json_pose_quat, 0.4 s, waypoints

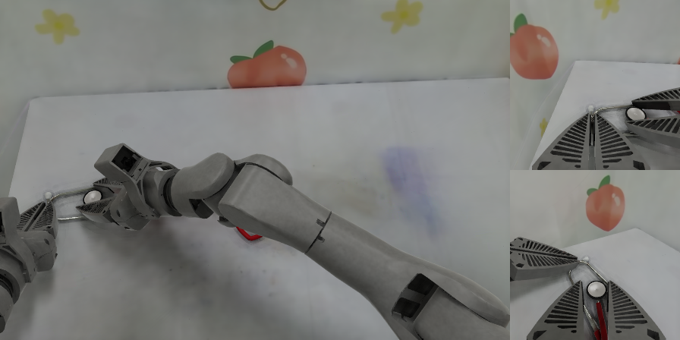R 521 230 22, 37 70 -62, 89 -46 0, 43. L 505 311 18, 82 2 -57, 2 -100 0, 5. Camera 31 -21 828, 55 -4 -84, -7 -100 0
{"right": {"position": [0.521, 0.230, 0.022], "rotation": [0.228, -0.769, -0.465, -0.375], "gripper": 0.043}, "left": {"position": [0.505, 0.311, 0.018], "rotation": [0.004, -0.886, -0.008, -0.464], "gripper": 0.005}}

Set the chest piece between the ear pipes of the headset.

{"right": {"position": [0.501, 0.202, 0.061], "rotation": [0.224, -0.774, -0.434, -0.403], "gripper": 0.047}, "left": {"position": [0.504, 0.310, 0.023], "rotation": [0.004, -0.887, -0.010, -0.462], "gripper": 0.024}}
